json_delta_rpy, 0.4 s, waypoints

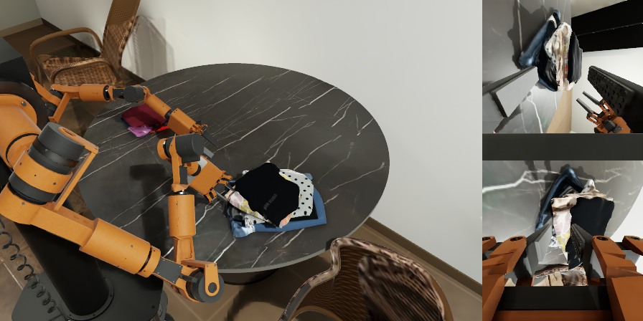R 440 -331 166, 53 -3 -85, 84 -4 53, 31. L 545 -152 160, 26 -87 -42, 3 -43 90, 72. Camera -84 -955 1053, 50 54 -68, 73 -68 0

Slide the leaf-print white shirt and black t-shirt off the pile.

{"right": {"position": {"x": 15.6, "y": -2.8, "z": -52.3}, "rotation": {"roll": 0.0, "pitch": 0.1, "yaw": -0.1}, "grip": 0.42}, "left": {"position": {"x": 1.3, "y": -0.2, "z": 1.3}, "rotation": {"roll": -0.2, "pitch": -0.1, "yaw": 0.1}}}
